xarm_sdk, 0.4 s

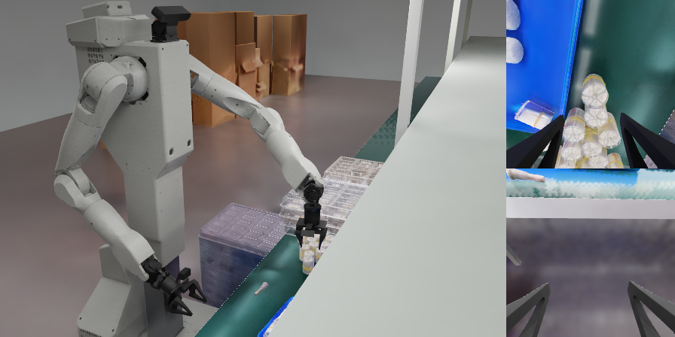R 348 -262 -52, 92 -3 -39, -3 -100 1, 89. L 655 35 110, 1 -5 -100, -98 -18 0, 63. Base. Camera 1109 -1408 955, -40 85 -34, 90 43 0
right.set_servo_cartesian([347.7, -262.0, -52.4, 178.6, -66.8, -0.6])
right.set_gripper_position(844)
left.set_servo_cartesian([654.6, 35.5, 109.5, 179.9, -3.1, -79.8])
left.set_gripper_position(591)
base.move(0.0, 0.0, 0.0)

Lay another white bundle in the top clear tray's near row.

right.set_gripper_position(843)
left.set_servo_cartesian([654.6, 36.1, 99.8, 179.8, -3.1, -79.7])
left.set_gripper_position(602)
